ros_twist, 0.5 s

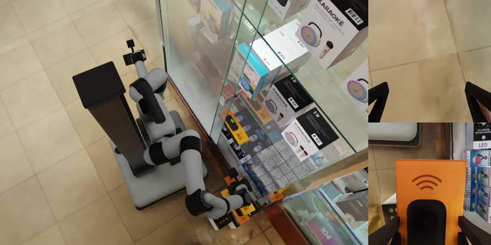R 284 -387 -38, 0 28 -96, 100 4 1, 57. L 124 629 -199, 6 57 -82, 99 -10 0, 89. Base. Camera -45 -480 1554, 14 31 -94, 90 -43 0

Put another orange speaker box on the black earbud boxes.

right_twist: {linear: {x: 0.082, y: -0.073, z: -0.234}, angular: {x: -0.01, y: 0.03, z: 0.19}}
right_gripper: {position: 0.016}
left_twist: {linear: {x: 0.000, y: 0.000, z: 0.000}, angular: {x: 0.00, y: 0.00, z: 0.00}}
left_gripper: {position: 0.089}
cmd_vel: {linear: {x: 0.000, y: 0.000}, angular: {z: -0.004}}
